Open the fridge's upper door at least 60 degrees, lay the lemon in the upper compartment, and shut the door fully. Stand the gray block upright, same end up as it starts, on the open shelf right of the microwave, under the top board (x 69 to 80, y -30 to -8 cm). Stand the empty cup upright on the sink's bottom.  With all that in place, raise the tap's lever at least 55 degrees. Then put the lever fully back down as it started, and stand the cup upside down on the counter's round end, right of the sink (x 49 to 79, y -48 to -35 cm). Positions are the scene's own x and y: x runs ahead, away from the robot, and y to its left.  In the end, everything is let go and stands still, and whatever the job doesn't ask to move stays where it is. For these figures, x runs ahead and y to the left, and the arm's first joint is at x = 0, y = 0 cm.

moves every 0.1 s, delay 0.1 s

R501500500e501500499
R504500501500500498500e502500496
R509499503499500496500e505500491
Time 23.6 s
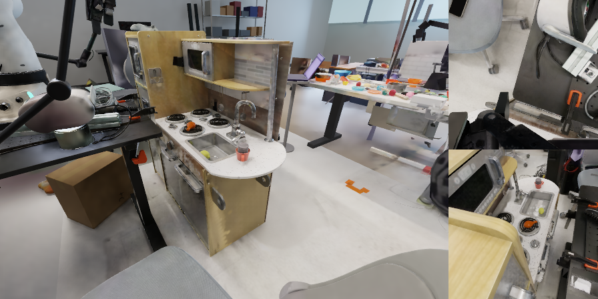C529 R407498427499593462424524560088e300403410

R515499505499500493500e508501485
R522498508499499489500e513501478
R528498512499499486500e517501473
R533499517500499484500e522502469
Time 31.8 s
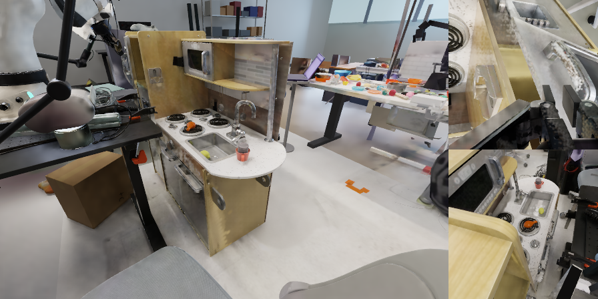C529 R371520526511582557422471556017e366406401

R501496492497503504500e474489501
R502496492498502502500e476491501
R500500491e479492503
R498502492e481492506
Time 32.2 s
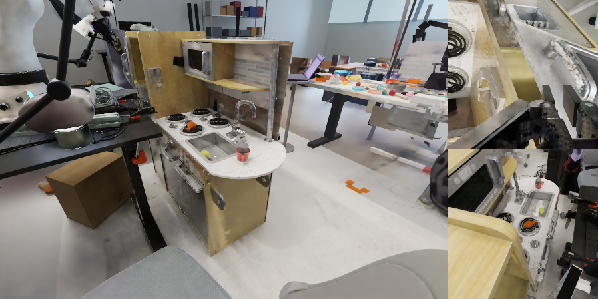C529 R371519526510583555425470559017e359402403

R501498491498501502500
R510485489497505507488
R517472486497509512488
R524467488498510514487e523550417
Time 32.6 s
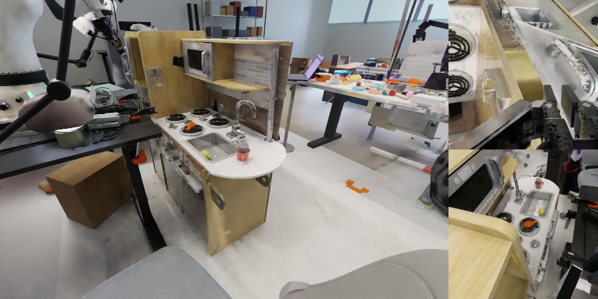C529 R374518525510585552429469564009e357402402

R523464491500509515500
R525470499501507515500
R529478507500506514500
R521487508499503510500
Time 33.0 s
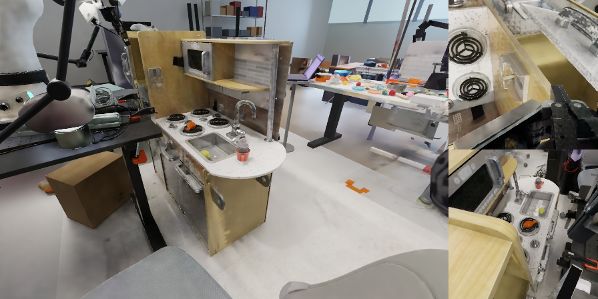C529 R384509524506586551443461572000e361410388

R510493508499500506500
R500497507498498503500e517510499
R495500506498498502500
R494500507498498502500
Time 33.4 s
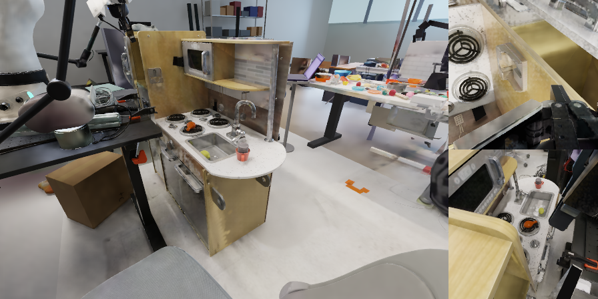C529 R389507527502586551447458574000e367413387

R493500512
R492501517
R491501522
R491502525
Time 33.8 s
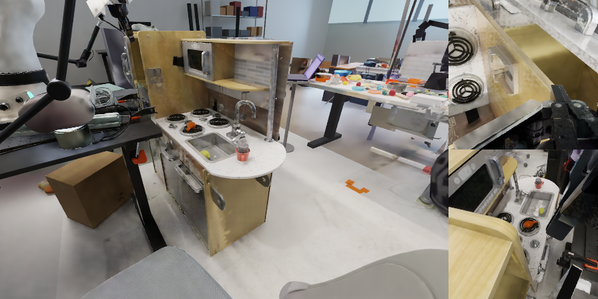C529 R387506531501586551446457572000e369413390

R491502527
R491502527
R486502529498501502500
R480502530497501502500
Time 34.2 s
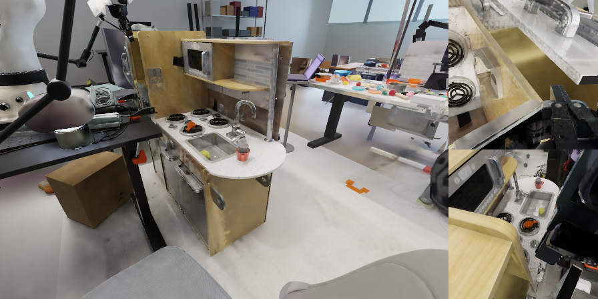C529 R383506538500586550446458573000e371410399

R473501532496501503500
R467501533495502504500
R475501525496502503500
R473502524494502504500
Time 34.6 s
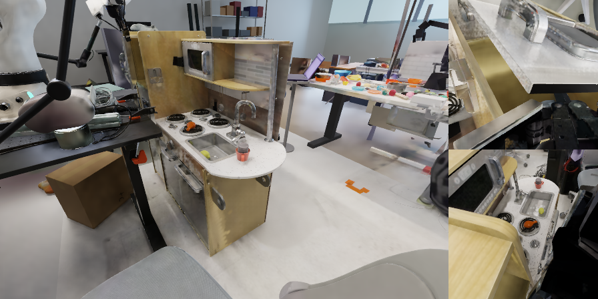C529 R374506546497588548447458574000e372406409

R471503524493501504500e504495533
R477502518494501504500
R473502519491501506500
R469502518488501508500
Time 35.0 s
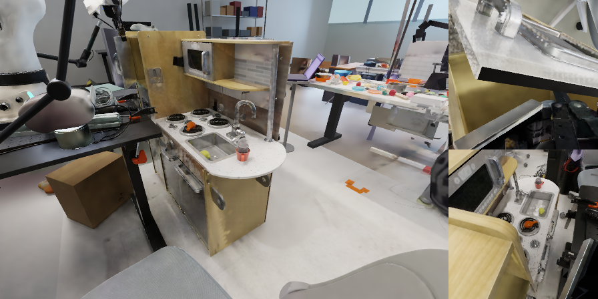C529 R366506553495589545449459575000e372404418

R463501518485501511500
R457500518483501512500
R454499516482500512500
R454499514482500513500
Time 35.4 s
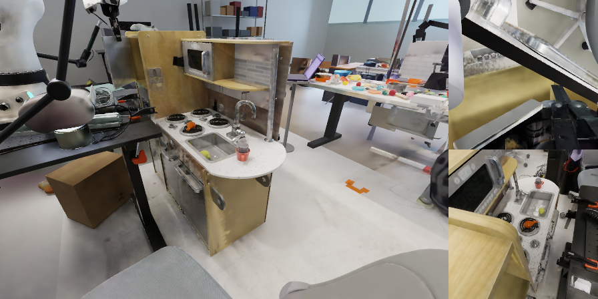C529 R356507559487593534454464581000e374405427

R455499513483499512500
R456499512484499511500
R469499508488499508500
R481499503492499505500
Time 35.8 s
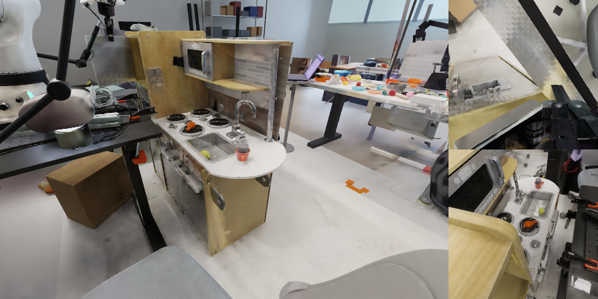C529 R343507563477595520457471586000e374406438

R505499491494499501500
R524500481494498498500
R531500477494498497500
R538498474494496495500
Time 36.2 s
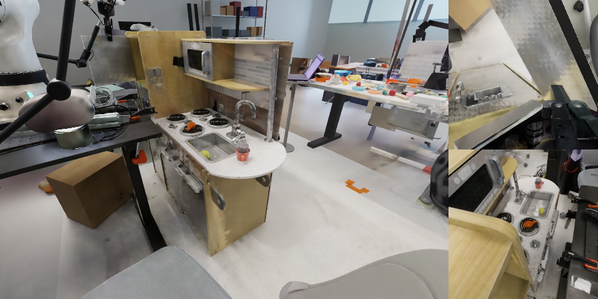C529 R344507563476596516458474587000e374406440

R540497472494494494500
R536497473495494494500
R537497471495494493500
R537497469495494493500
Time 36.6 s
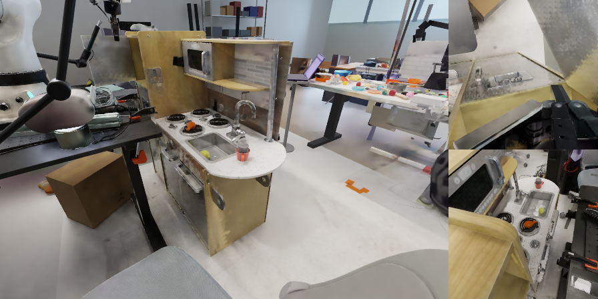C529 R356506558481597513455480587000e375406435

R534498469495494493500
R532498465495494492515
R531499461495495492515
R528499460495495492511
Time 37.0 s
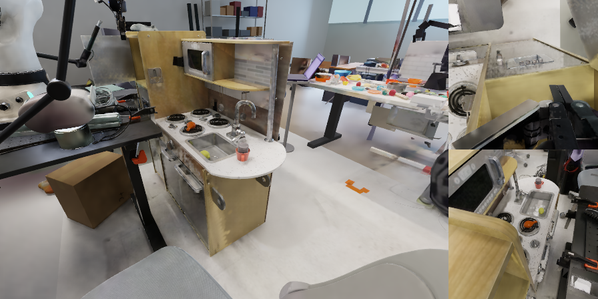C529 R367505551489599510451486586008e374405430

R527499457495496491523
R525498454496496491519
R523497453496497491520
R523496452496497491534
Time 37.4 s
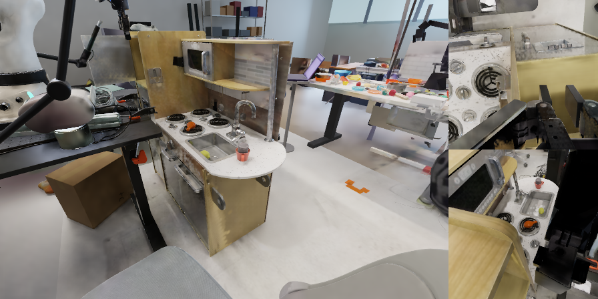C529 R377505541500600506449495586025e372404423

R522495451497498491525
R520494453497499492517
R512495463498499495509
R509495467499500496521
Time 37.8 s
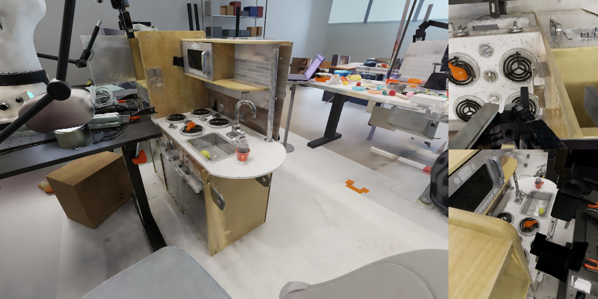C529 R386504530511599503447503585055e369404414

R507496471499500496520
R507496472499500495517
R506496474499500496508
R504496476499500497500
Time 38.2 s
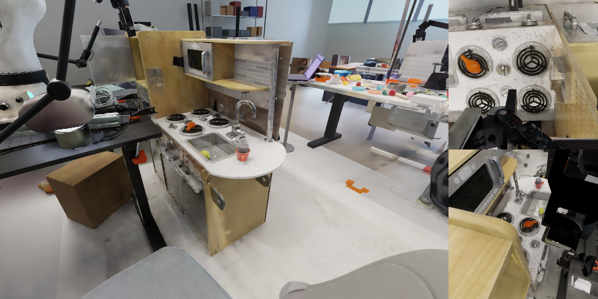C529 R390503525516599502447507585075e369405408

R503496478
R502496480499500498500
R502497481499500498500
R502497481499500497500
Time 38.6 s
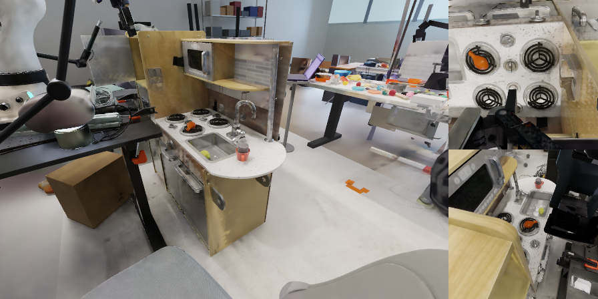C529 R392503521519598502448508585075e368406405

R502497481
R500497484
R498497486
R497497488
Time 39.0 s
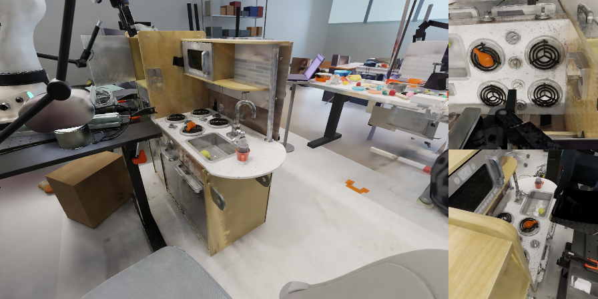C529 R394503519521598502448510585075e368406403

R497497489
R497497489
R497498489
R497498491
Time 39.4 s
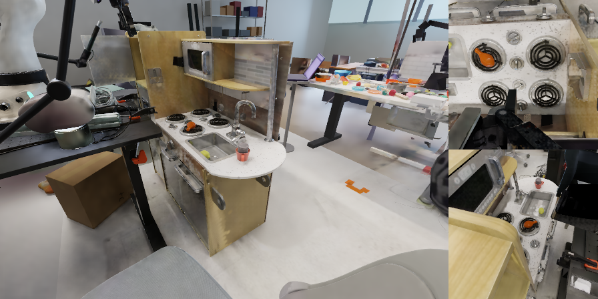C529 R394502518521598501448510585075e368407402

R498499494
R499499496
hold
hold
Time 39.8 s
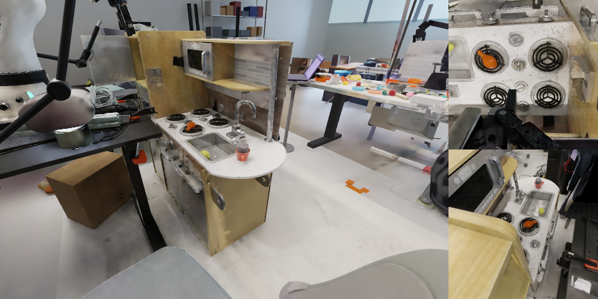C529 R393502516521598501448510585075e369408399

hold
hold
hold
hold
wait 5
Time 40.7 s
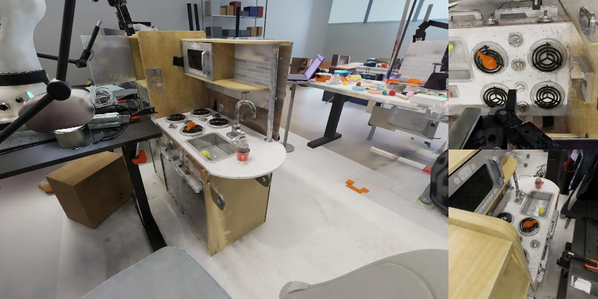C529 R393502516521598502448510585075e369409399

hold
hold
R500499502
R500499502
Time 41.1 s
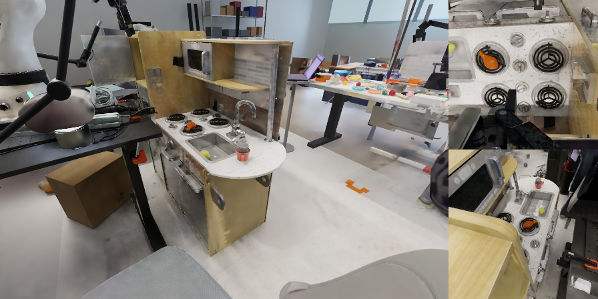C529 R393502516521598501448511585075e369408399

R500499502
R502499502e498498502
R505498500499501501500e493494505
R510498498499503502500e484489508
R517498495498505504500e474482514
R524499493497506505500e464476522
R532501493497506506500e456472532
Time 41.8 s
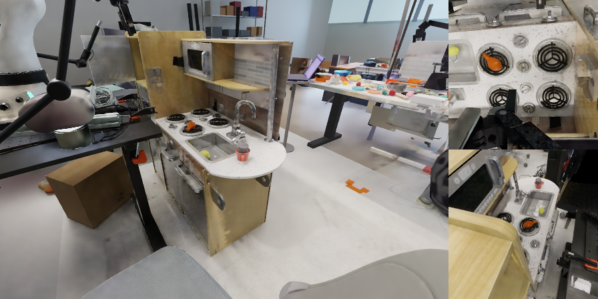C529 R395501515519598499452510587075e366406401

R539505494497507506500e453470545
R546510495497508506500e453471559
R554518496498510506500e458474572
R561527496499511506500e467480584
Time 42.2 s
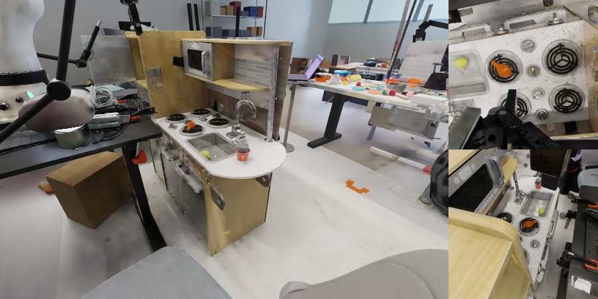C529 R405502512512599496460508591075e354399409

R569537494499511506500e480489593
R577549489500512506500e496499599
R583560482501513506500e513510600
R588570474503514505500e530521596
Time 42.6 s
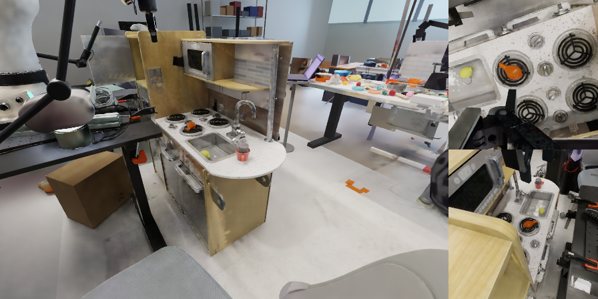C529 R422511509503600496473504596075e348396431

R589580463503515504500e545531587
R587587453504515502500e558540575
R581593442504516502500e567548560
R572596434504516501500e572553545
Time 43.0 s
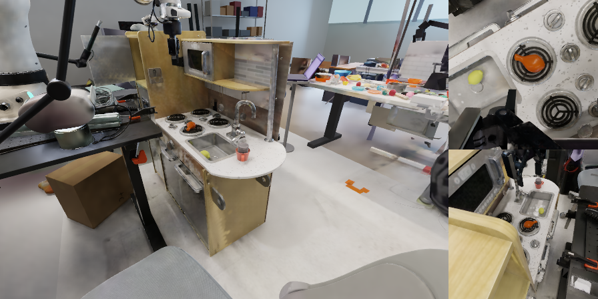C529 R445533497496600500490500600075e358403454

R562595428504516500500e573556530
R551591426504515500500e570557516
R540584428503514499500e563554505
R530574434503513498500e555550497
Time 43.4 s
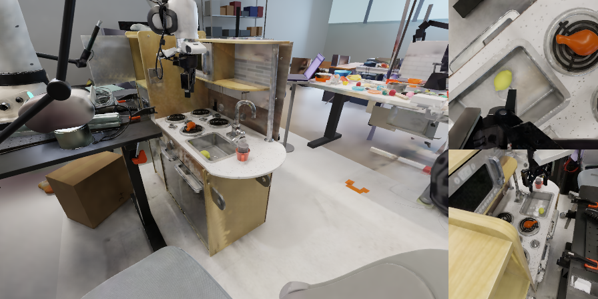C529 R460562474493600504509497600075e378417464

R522561443502511498500e545542493
R517546456502508497500e533533491
R514529471502505497500e522522492
R513513485502502496500e511511495
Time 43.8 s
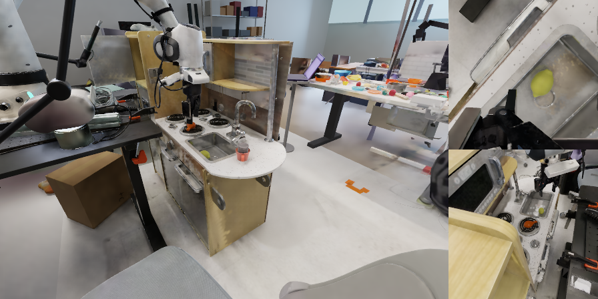C529 R464582457492600506522496598075e391430463

R512502494501500496500
R510496498501499496500
R509495498501499496500
R507495497501499497500
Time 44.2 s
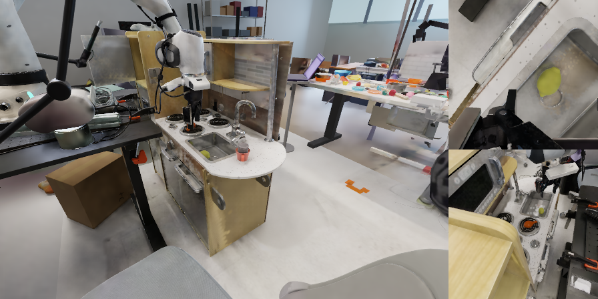C529 R465585455493600506523496597075e394433463

R507496496501499497500
R505496496
R504496496
R502497497
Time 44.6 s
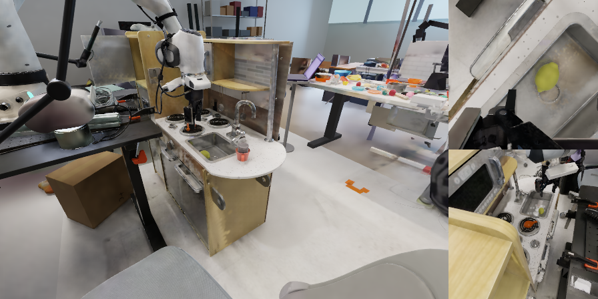C529 R467584455495600507522495597075e394433463

R500497498
R500497499
R499497500
R499497501
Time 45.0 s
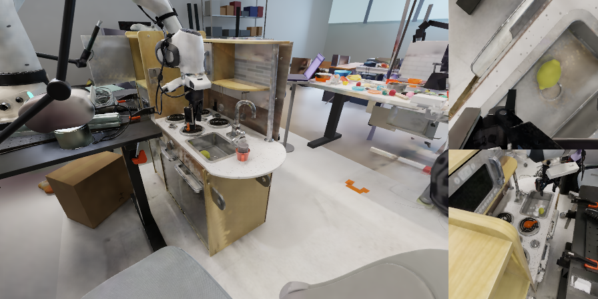C529 R467584454495600507522494597075e394433462

R499498501
R499498501
R498499501
R498499500
R497500500
R497500500
R497500500
R497500500
R497500500
R498500500
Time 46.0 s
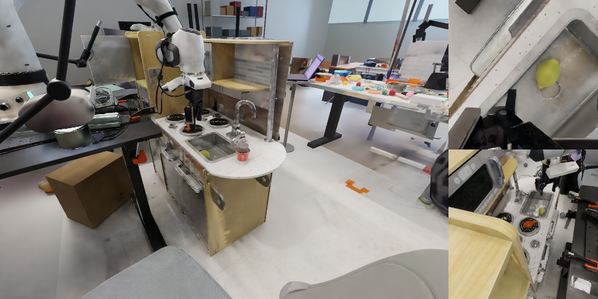C529 R467584454496600507522494597075e394433462

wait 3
R506513505496500500500
R512526508493500499500
R513528508492500499500
R520539508489501499493
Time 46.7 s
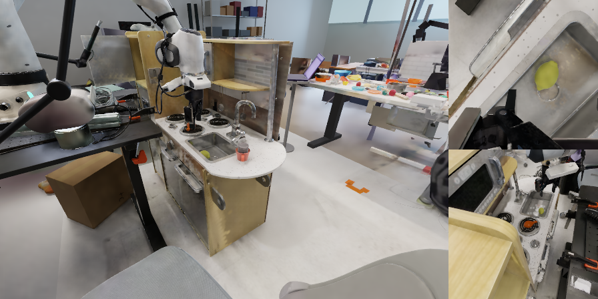C529 R467585456495600507522495597075e394434463

R526547506486501498493
R526542502487501498495
R527548502486500497500
R528551502486500497500
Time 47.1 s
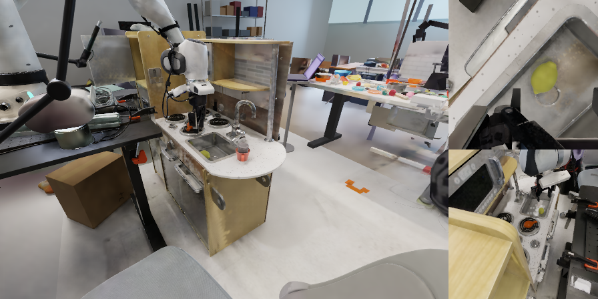C529 R470593459495600499522502598068e395443469

R524541500489500497500
R521544499491500497500
R518547497493500498500
R516549496494500498500
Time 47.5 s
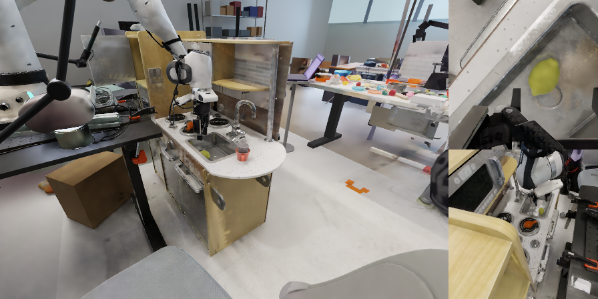C529 R473603461495600493522508597067e397454474

R514549496495500498500
R512545496496500498500
R511540497497501497500
R511535499498501497500
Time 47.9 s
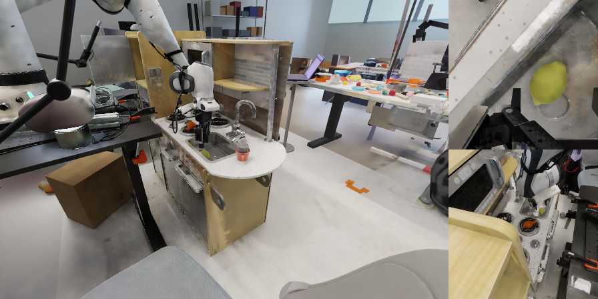C529 R474613460495599489521511597067e398463475

R510531500498501498500
R509526501
R508524501
R507523501
